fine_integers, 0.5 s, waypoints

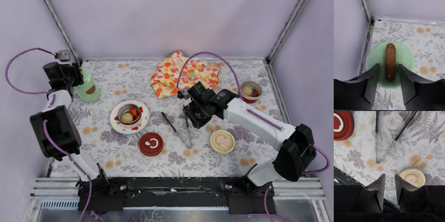R 235 -90 157, 31 29 -91, 68 -74 0, 22. L 481 463 187, 92 7 -38, 9 -100 1, 40. Camera -176 19 937, 52 2 -86, 0 -100 -2
23542,-9022,15716,-27207,-10622,-5998,2183,48074,46304,18714,-25739,-1203,-17306,3968

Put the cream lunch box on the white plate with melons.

23542,-9033,15719,-27228,-10656,-6040,2246,49072,46351,21464,-26782,-1346,-15628,3996
